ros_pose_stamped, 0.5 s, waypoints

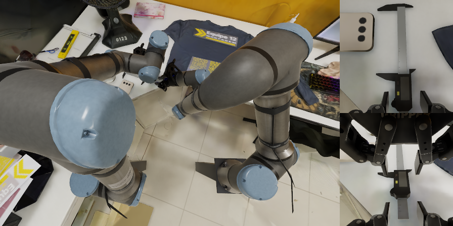R 518 87 25, 28 76 -59, 94 -34 0, 40. L 537 143 51, 10 29 -95, 94 -34 0, 46. Camera 73 1 759, 31 1 -95, 2 -100 -1
right_pose: {position: {x: 0.5177, y: 0.0869, z: 0.0247}, orientation: {x: -0.731, y: -0.509, z: -0.371, w: 0.261}}
right_gripper: {position: 0.0399}
left_pose: {position: {x: 0.5369, y: 0.1428, z: 0.0508}, orientation: {x: -0.809, y: -0.567, z: -0.128, w: 0.091}}
left_gripper: {position: 0.0457}

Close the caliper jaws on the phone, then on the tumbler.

right_pose: {position: {x: 0.5199, y: 0.0920, z: 0.0149}, orientation: {x: -0.731, y: -0.510, z: -0.370, w: 0.261}}
right_gripper: {position: 0.0396}
left_pose: {position: {x: 0.5398, y: 0.1498, z: 0.0176}, orientation: {x: -0.809, y: -0.567, z: -0.128, w: 0.091}}
left_gripper: {position: 0.0464}
